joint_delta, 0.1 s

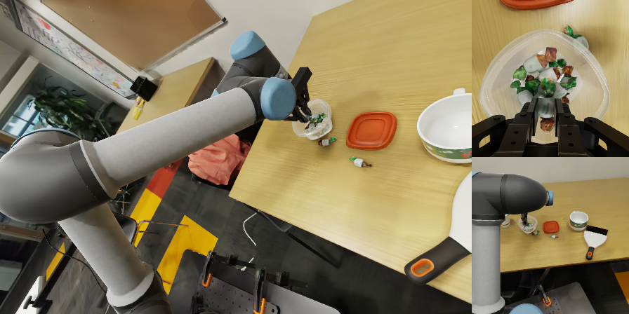R joints -205 -53 88 -125 -90 86, 668 -168 79, -1 1 -100, -93 37 1, 16. Camera 241 -516 585, 36 71 -60, 27 -70 -67

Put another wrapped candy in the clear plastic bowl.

R500500502496497500514
